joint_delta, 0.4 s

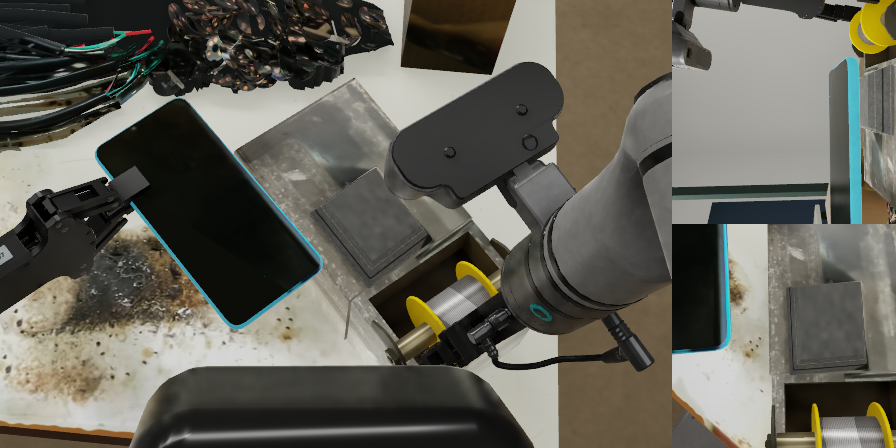R joints 74 62 -109 -129 -76 -99 246, 218 -129 135, 14 10 -98, 55 -83 0, 64. L joints 23 -98 95 115 55 50 -1, 304 103 178, 60 -80 0, 1 1 -100, 7. Camera 9 0 768, 41 -5 -91, -3 -100 4

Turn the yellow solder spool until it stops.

R588571425728523429390480 L500499499500499501500493
